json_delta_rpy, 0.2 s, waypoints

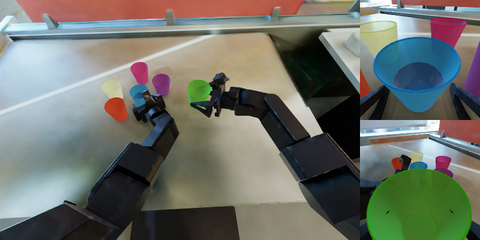R 573 -34 151, 34 90 -27, 93 -36 0, 69. L 644 184 31, 79 55 -27, 57 -82 0, 88. Base. Camera 219 26 602, 50 0 -87, -1 -100 0

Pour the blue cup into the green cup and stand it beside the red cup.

{"right": {"position": {"x": 0.0, "y": 0.0, "z": -0.3}, "rotation": {"roll": 0.0, "pitch": 0.1, "yaw": 0.0}, "grip": 0.62}, "left": {"position": {"x": -0.3, "y": 0.0, "z": -1.0}, "rotation": {"roll": 0.1, "pitch": 0.0, "yaw": -0.1}, "grip": 0.76}}
